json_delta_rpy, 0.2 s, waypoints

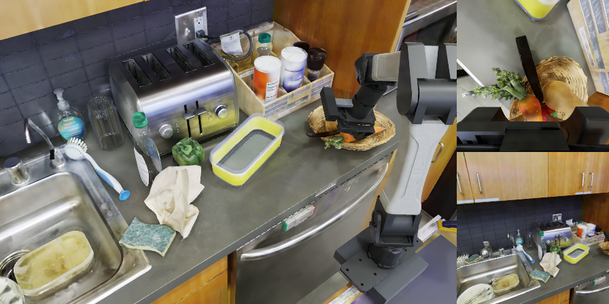R 293 -241 62, 27 0 -96, 82 -52 23, 47. Camera -169 530 799, 58 -41 -71, -58 -82 0

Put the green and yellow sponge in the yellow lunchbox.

{"arm": {"position": {"x": 1.7, "y": -1.4, "z": 7.1}, "rotation": {"roll": -0.6, "pitch": -0.8, "yaw": 0.0}, "grip": 0.65}}
